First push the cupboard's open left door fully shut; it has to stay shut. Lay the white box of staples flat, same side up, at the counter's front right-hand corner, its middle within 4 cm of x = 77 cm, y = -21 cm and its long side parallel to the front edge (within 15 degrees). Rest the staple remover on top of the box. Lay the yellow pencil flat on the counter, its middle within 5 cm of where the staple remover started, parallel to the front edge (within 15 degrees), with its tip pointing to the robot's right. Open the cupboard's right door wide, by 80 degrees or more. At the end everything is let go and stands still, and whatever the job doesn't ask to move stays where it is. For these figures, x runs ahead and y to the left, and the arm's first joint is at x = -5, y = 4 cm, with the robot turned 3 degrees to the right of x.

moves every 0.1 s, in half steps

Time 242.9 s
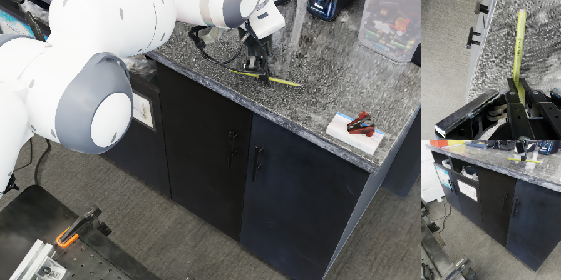C552 R530698450522597499536493593006e448610353

R516510484500550496494
R514520488500546496494
R511530495499532496494
R510534501499520496494
R507530505499510496494
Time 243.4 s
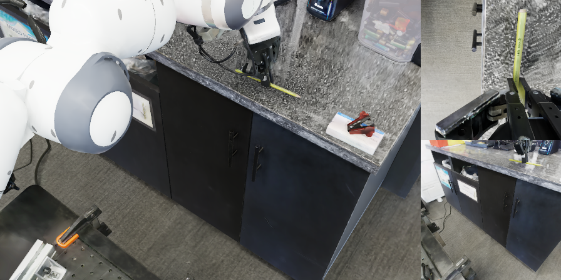C552 R531700447522597495554492584006e448611354

R507528507499506496494
R509526509499506496494
R509526509499506496494
R511528511499506496494
R511524511500504496494
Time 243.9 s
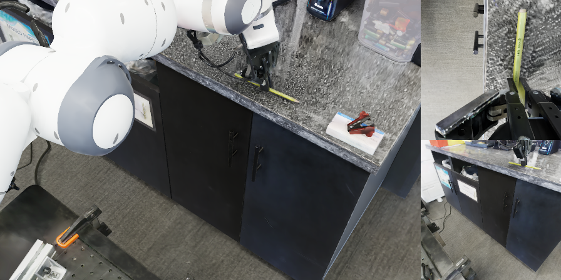C552 R531703447522597494555493583006e448613354

R511518511500504496494
R509514509500504496494
R511510509501504494494
R511508509501504494494
R511508509501504494494
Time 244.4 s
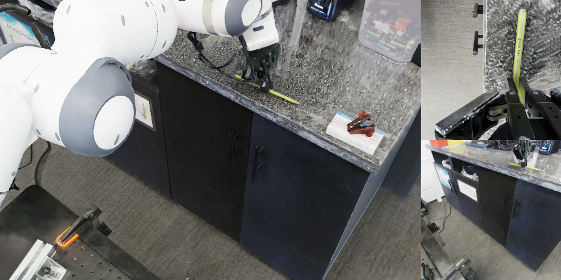C552 R531704447522597494555493583006e449614355

R509510509
R505508509
R503506506
R504502502
hold
